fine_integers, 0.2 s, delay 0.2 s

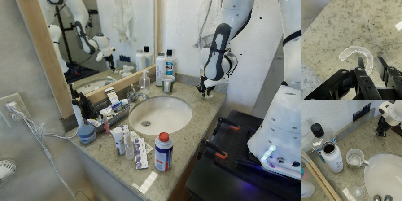R 375 -331 27, 1 -29 -96, 61 76 -22, 27. Camera 93 582 499, 56 -66 -51, -77 -64 -1
37502,-33133,2719,9762,28510,-4171,2735

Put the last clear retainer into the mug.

38389,-33739,1711,9932,28247,-4060,2737
